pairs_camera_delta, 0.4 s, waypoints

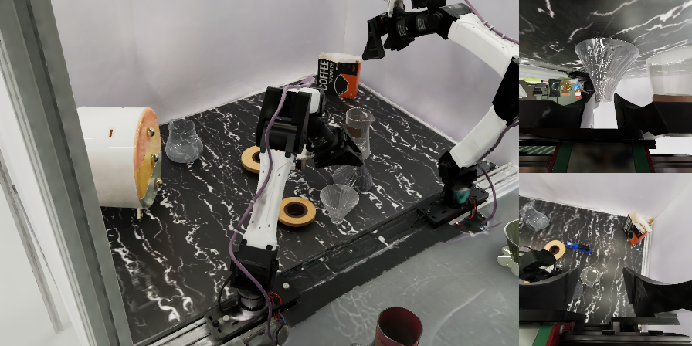R 310 -332 1442, -60 -3 80, 72 -45 53, 89. L 253 -39 1440, 61 64 46, 5 -61 79, 35. Camera 938, 0 -79 -62

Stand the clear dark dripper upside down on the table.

R: position x=+0 y=+0 z=+0 | L: position x=-2 y=-2 z=-1 rotation rx=+0.5 ry=-0.8 rz=+0.1 grip=+25
